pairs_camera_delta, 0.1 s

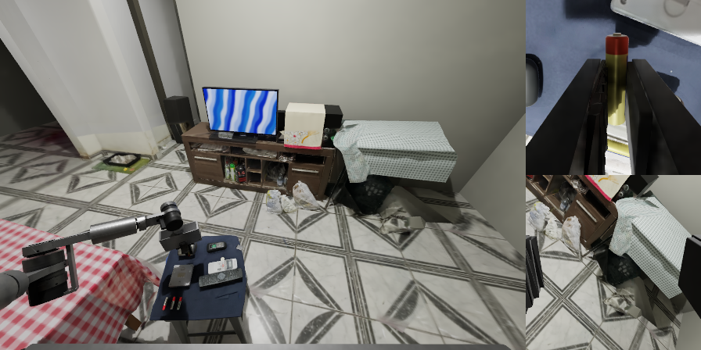R 516 -111 251, 0 -13 99, 76 -64 -8, 72. L -334 341 803, -4 77 64, -92 22 -32, 9. Base. Camera 822, -1 -81 -58

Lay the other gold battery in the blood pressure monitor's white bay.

R: position x=+0 y=+0 z=+0 | L: position x=-7 y=-6 z=+8 rotation rx=+0.4 ry=-6.8 rz=-5.6 grip=-5 | base forward=+0 left=+0 turn_left=+0.0
